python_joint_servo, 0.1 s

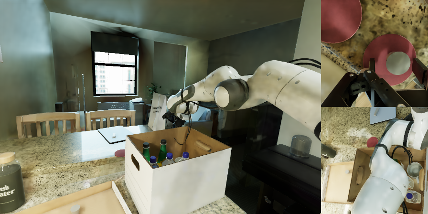R joints -4 63 -9 -56 16 128 125, 813 -112 139, 17 5 -98, 64 -77 7, 59. Camera -7 479 549, 86 -48 -19, -48 -87 4
arm.servo_j([-0.067, 1.107, -0.153, -0.977, 0.280, 2.226, 2.178])
arm.gripper.move(0.059)

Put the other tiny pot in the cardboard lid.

arm.servo_j([-0.071, 1.121, -0.150, -0.952, 0.283, 2.221, 2.179])
